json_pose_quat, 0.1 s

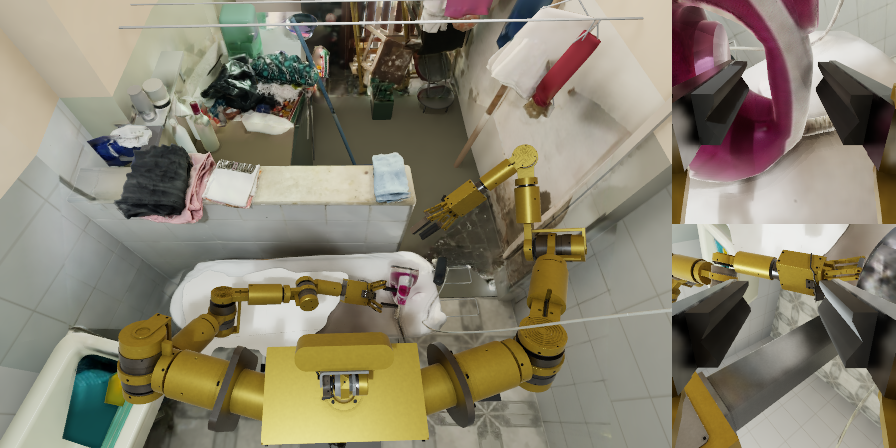R 425 -264 411, -30 71 -64, 3 -66 -75, 44. L 307 -220 102, -1 -89 -46, -90 21 -38, 46. Camera -116 15 1458, 48 -1 -87, -3 -100 0
{"right": {"position": [0.425, -0.264, 0.411], "rotation": [0.406, -0.901, -0.075, 0.132], "gripper": 0.044}, "left": {"position": [0.307, -0.220, 0.102], "rotation": [0.281, 0.453, -0.724, 0.438], "gripper": 0.046}}

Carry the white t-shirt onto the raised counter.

{"right": {"position": [0.425, -0.263, 0.413], "rotation": [0.406, -0.901, -0.075, 0.131], "gripper": 0.046}, "left": {"position": [0.309, -0.188, 0.117], "rotation": [0.281, 0.454, -0.724, 0.437], "gripper": 0.048}}
